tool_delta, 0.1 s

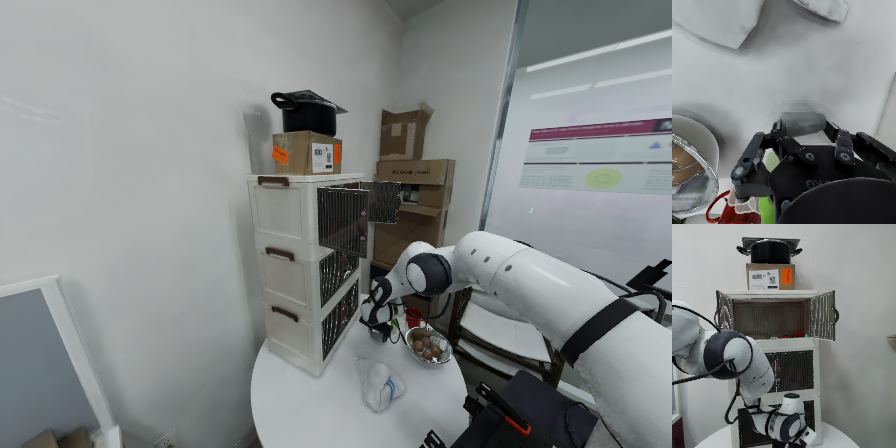R 199 809 796, 3 100 6, -82 -1 57, 73. Camera 831, 0 26 96, 100 2 0

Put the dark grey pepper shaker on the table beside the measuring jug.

R501501501502500500460
